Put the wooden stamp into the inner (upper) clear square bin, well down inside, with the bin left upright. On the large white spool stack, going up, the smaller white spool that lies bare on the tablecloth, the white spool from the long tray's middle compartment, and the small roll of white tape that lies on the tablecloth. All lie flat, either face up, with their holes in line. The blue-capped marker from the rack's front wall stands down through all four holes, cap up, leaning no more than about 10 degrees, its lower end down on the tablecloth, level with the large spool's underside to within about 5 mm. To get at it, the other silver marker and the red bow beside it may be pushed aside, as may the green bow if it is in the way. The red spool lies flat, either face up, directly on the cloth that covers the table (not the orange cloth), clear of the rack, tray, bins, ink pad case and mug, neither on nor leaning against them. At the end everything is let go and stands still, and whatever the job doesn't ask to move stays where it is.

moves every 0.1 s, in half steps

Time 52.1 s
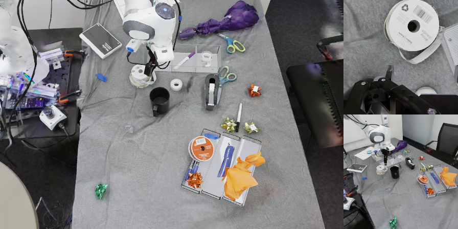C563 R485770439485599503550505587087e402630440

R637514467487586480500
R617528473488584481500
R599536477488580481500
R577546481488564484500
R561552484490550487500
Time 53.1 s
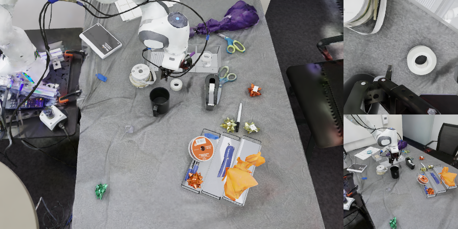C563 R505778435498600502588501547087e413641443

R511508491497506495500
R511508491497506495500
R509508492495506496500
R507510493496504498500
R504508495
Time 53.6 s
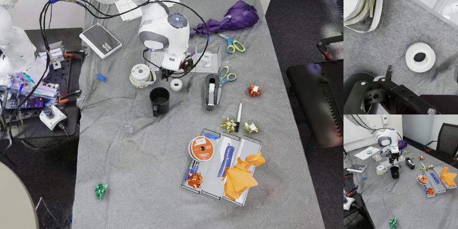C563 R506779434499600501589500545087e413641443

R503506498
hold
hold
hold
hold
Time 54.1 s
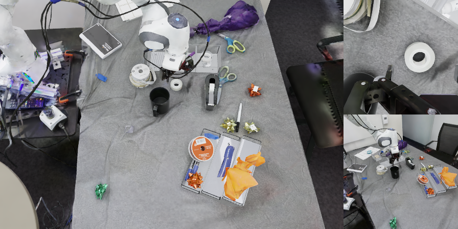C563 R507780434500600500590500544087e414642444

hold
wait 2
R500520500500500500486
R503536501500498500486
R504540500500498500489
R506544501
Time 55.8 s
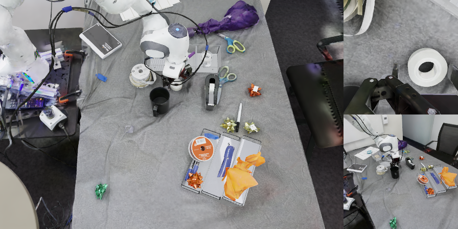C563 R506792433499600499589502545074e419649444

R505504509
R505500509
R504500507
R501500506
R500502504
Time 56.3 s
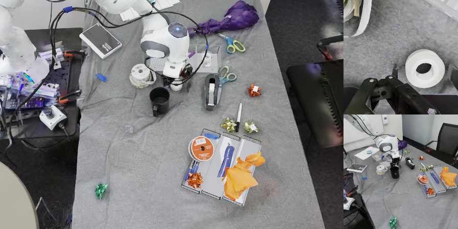C563 R507792434499600499589501545074e419649444

hold
hold
hold
hold
hold
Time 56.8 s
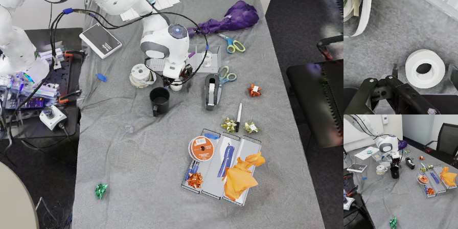C563 R507792434500600500589500545074e419649443

hold
hold
hold
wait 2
R500498500500502500470
R500498500500502500470
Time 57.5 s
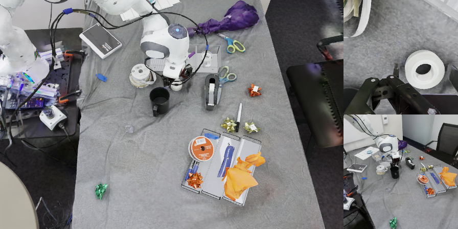C563 R507792434500600500589500545066e419649443

R500498500500500500472
R500498500500500500482
R499500498500500500490
R499500498500500500490
R499500498500500500490
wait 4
R499470498
R499442498
R489396502498498501490
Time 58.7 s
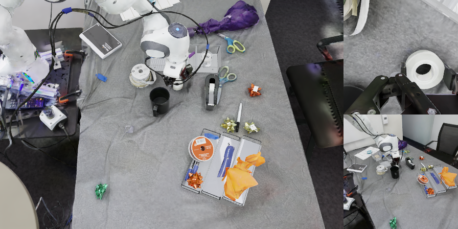C563 R508790434501600501589499545053e418648443

R474358504498496501490
R446366508498472504490
R422386511496448505490
R393416514495430508490
R376440520495422508490
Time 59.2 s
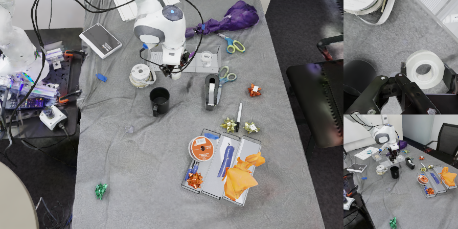C563 R503771436502600501576498565053e407635443

R356452525497420507490
R345454527496418505490
R349458525496418500490
R354462522496416498490
R375474518496420498490
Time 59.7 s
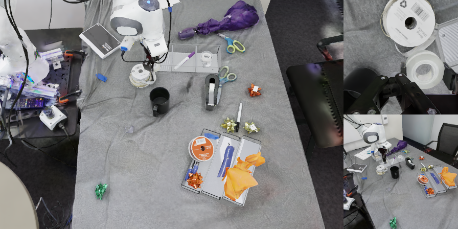C563 R480766442499600502534499594053e394624442

R394482511496422498490
R420498504495438496490
R440512502495454496490
R461520498496472498490
R477522498496484498490
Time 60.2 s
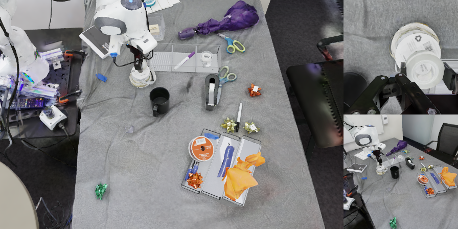C563 R467768444499600501503499600053e387620442

R491512496496490498490
R500506496496494498490
R502502496496496498490
R502500496
R502500496
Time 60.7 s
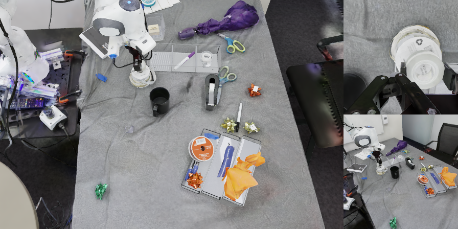C563 R467769444500600501501499600053e387620442

R502500496
R501502497
hold
hold
hold
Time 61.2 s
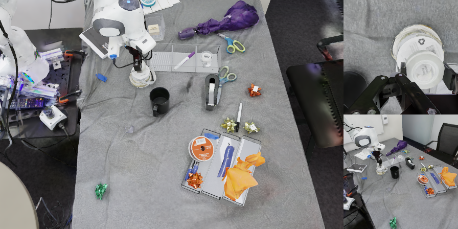C563 R467770444500600500499500600053e388620441

hold
hold
hold
hold
R500510500
R499520498
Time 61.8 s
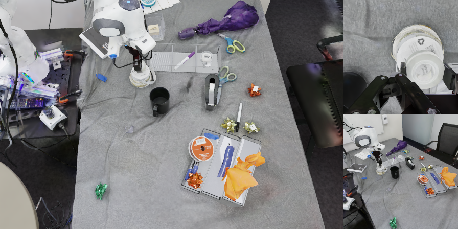C563 R467770444500600500500500600053e388620441

R497526499
R497526499
R499524498
R501522497
R502516496
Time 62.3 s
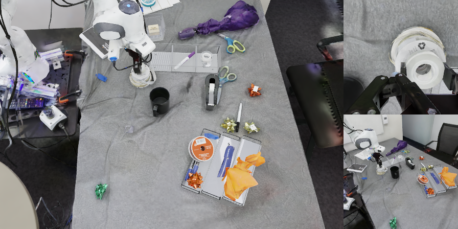C563 R466774444500600500500500600053e391622441

R502514496
R504514495
R504510495
R504508495
R504504495
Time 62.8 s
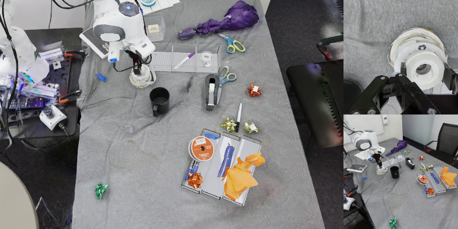C563 R466777444500600500500500600053e393623441

R506502494
R506500494
R506500494
R506500494
R507500496
R505500497
hold
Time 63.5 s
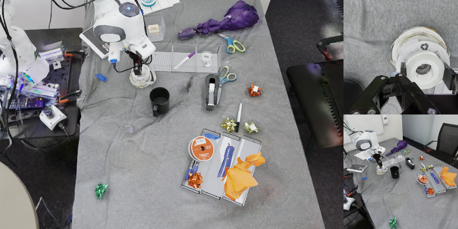C563 R467776444501600500500500600053e393623441

hold
hold
hold
hold
hold
hold
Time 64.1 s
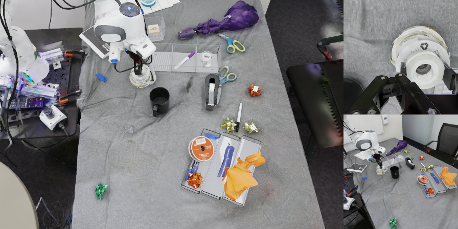C563 R467777444501600500500500600053e393623441

hold
hold
R498498501501500502517
R498498501501500502517
R498498501501500502516
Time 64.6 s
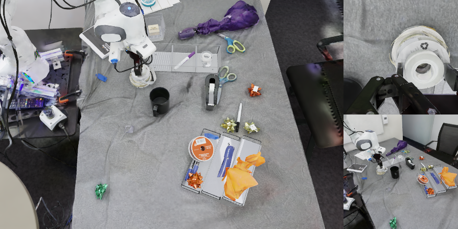C563 R467777444501600499500501600066e393623441

R498498501501500502508
hold
hold
hold
hold
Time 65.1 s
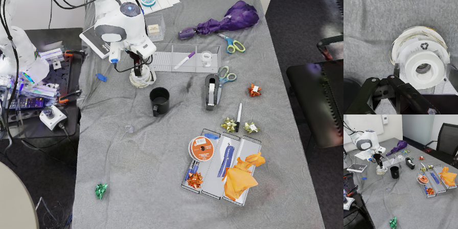C563 R467777444500600499500501600070e393623441

hold
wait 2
R498484501
R498468501
R503450493502504496492
R507436489503510493492
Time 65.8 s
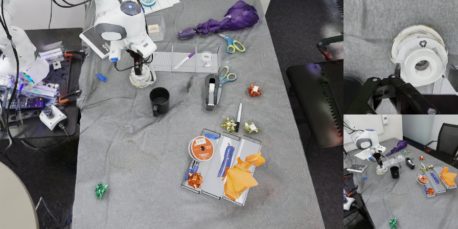C563 R467775444500600500501500600068e392622441

R514414470508528486494
R518398456513544480500
R524402436516558473500
R526412420519566470500
R539436396519568467500
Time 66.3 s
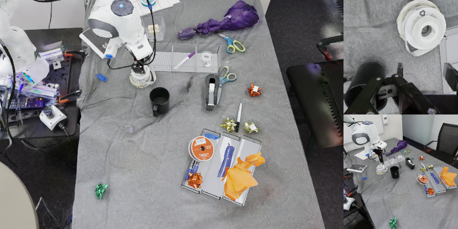C563 R475757434515599509532487594062e381617439

R554458378518570465500
R567486360517570466500
R577504351515570467500
R590516348516570469500
R596526347516572469500
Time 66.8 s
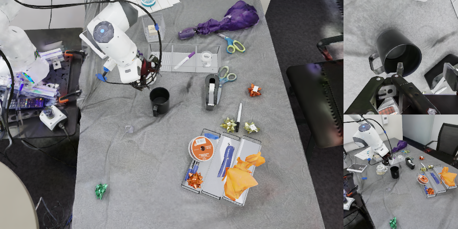C563 R487752410540591510564464568062e383619433

R599532345516572469500
R600536342517574471500
R601538339515574472500
R602538334515574472500
R592544345515570474500
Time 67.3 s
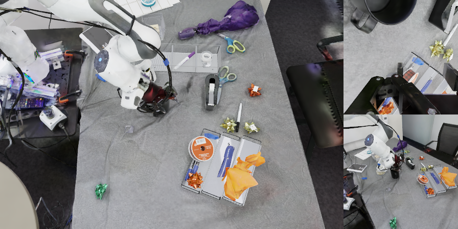C563 R504754383560580499577442528062e395629419

R568546378511554484500
R565556377511554484500
R553570395514558484500
R546580403515564482500
R532586431511558484500
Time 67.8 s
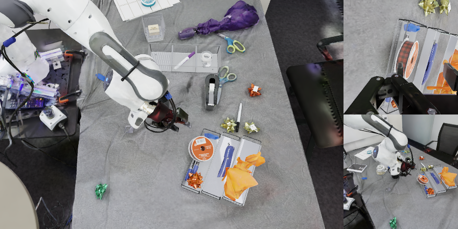C563 R515761365570570484569428491062e406641413

R519588455507548489500
R506578475504534495500
R498566485503524501500
R491546485500514504500
R485532483499508506500e522520524
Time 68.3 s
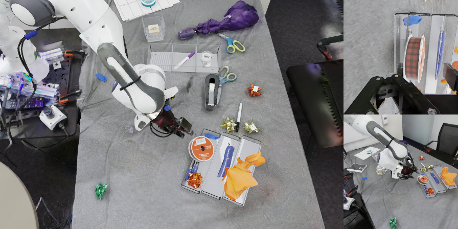C563 R519770362571565474561424476062e415649420

R482522483499506506500e514512519
R480520487500506507500
R480520494500504507500
R478522495500504507500
R479522496501504506500
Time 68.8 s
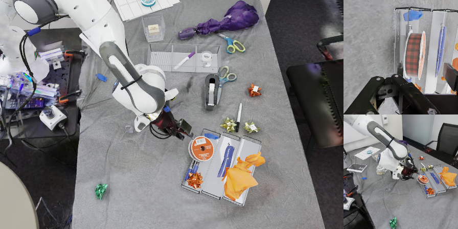C563 R519771360571565472561424476062e416650421

R483518499501502506500
R487510501
R491502501
R494496501
R497496502
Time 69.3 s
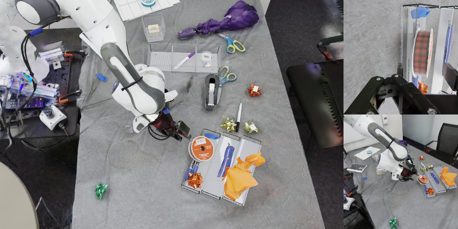C563 R517773360569567472562426475062e417651422

R498494501
R501494502
R501494502
R501494502
R501494502
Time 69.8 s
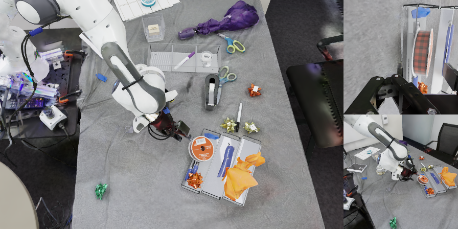C563 R517773360569567472562426475062e417651422

R501496502
hold
hold
hold
hold
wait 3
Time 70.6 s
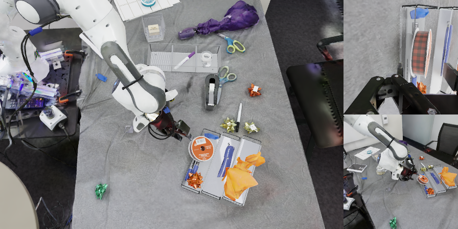C563 R517773360569567472562426475062e417651422

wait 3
R514514492
R527524486
R530526484
R536532478
R537536477e530556503
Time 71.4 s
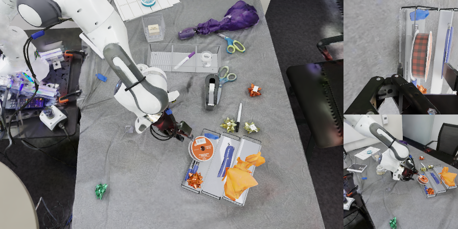C563 R519774360569567473562426475062e418653421

R537536477e532558506
R532532480
R532528483
R529524482
R529524482
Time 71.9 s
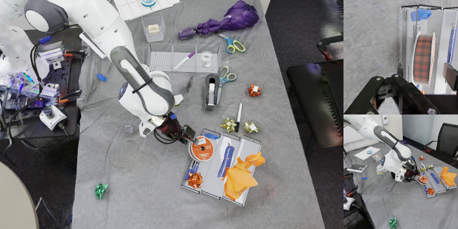C563 R523778358569567474562426474062e420658421

R529524482
R527526483
R524524485
R519524488e519538512
R515526491e519534512
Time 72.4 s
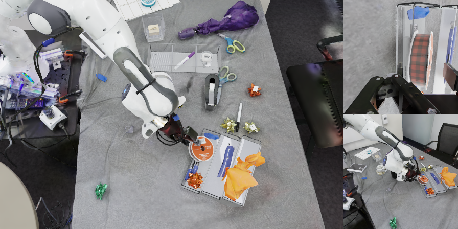C563 R525778357569567473562426474062e421660421

R515526493
R515524493
R513524494
R512524497
R510526501
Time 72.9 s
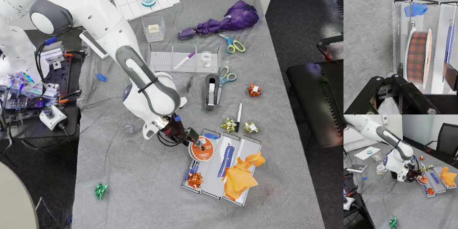C563 R526778356569567472562426474062e422662422

R508526505
R504520502
R505502497
R506488494
R506480494
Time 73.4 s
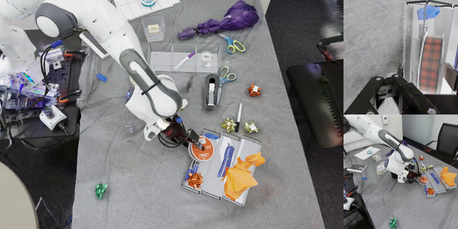C563 R526783356568568472563426476062e424666422

R502484496
R498488501
R496492505
R496494505
R494496506
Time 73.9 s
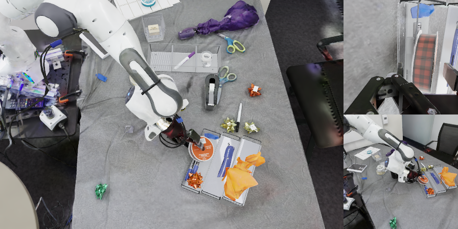C563 R527781355569567472562426476062e424665422

R494498506
R494500506
R494500506
R496500505
R498500504
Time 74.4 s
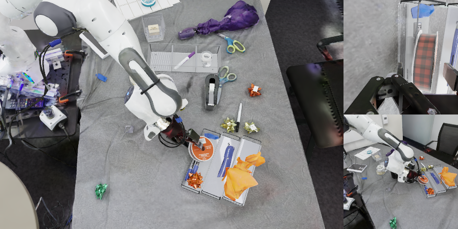C563 R526781356569567472562426475062e424665422

hold
hold
hold
hold
hold
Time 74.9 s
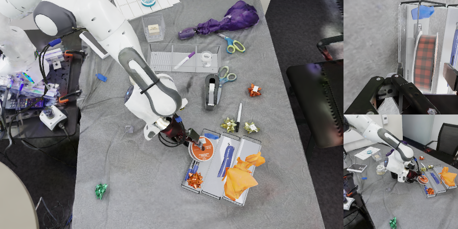C563 R526781356569567472562426475062e423664422

hold
hold
R501500497500500500460
R501500497500500500460
R501500497500500500460
R501500497500500500466
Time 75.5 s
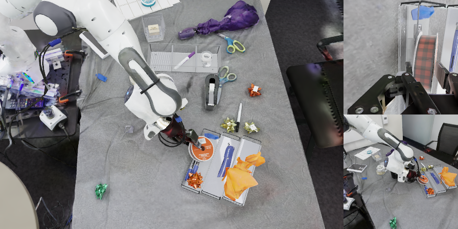C563 R526781356569567473562426475037e423664422

R501500497500500500475
R499500498500500500480
R497504499500500500481
R497506499498500501481
R497506499
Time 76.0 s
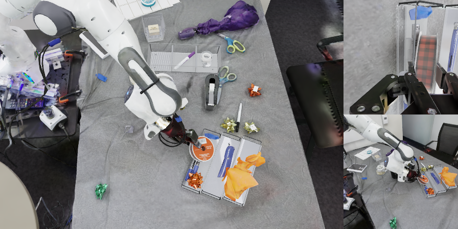C563 R527780356569567472562426475033e423664422

R497506499
R497506499
R497506499
R493474500
R488440503
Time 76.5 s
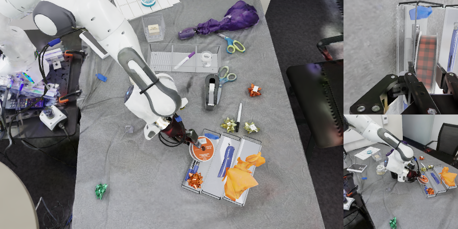C563 R527780356569567472562425475032e423663422

R481408507
R472384512499498503484
R450402533500488504488
R434426553502478503488
R427452557502476503488
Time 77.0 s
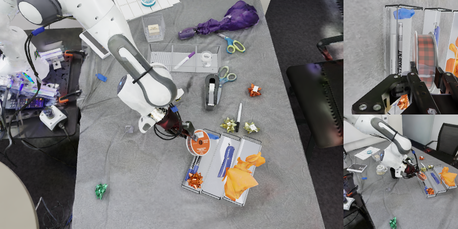C563 R522767359570567474563426478027e417651423

R421476563503474501490e444414516
R420488568502474499490
R419494571502476499490
R429506560500474500490
R443512549499474498490
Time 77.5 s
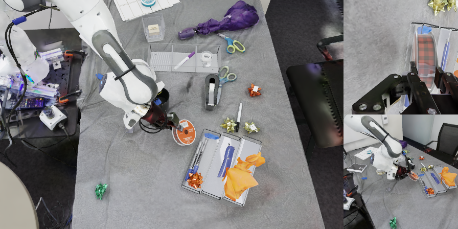C563 R508769369572568485566427486027e410641424

R461516536499476498490
R472516527499478498490
R483510518499482498490
R493506507499486498490
R500504500499490498490
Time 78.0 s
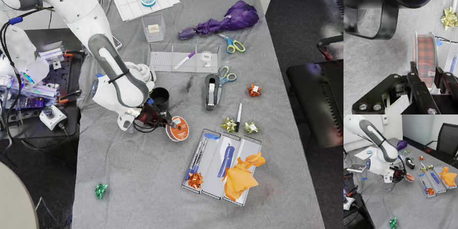C563 R503774375573568492567426493026e409640424

R504504495499492498490
R506508494499494498490
R507514493500494500490
R506518491
R508514490
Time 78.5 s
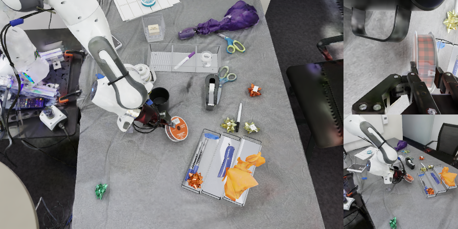C563 R502777375573568494567426494026e410640423

R510508489
R512502488
R513498487
R513496487
R513496487
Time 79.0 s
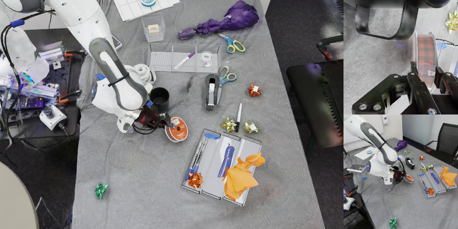C563 R502777375574567494567426495026e410641423

R511498491
R509502495
R504504500
R501504502
hold
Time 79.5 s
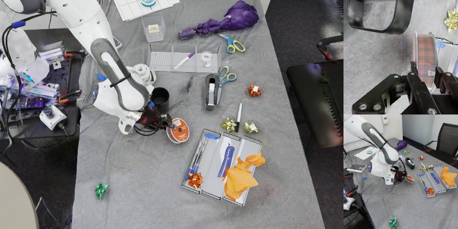C563 R503777374574567495567426495026e411642423

hold
hold
hold
R497512502500498500535
R494526501500498500535
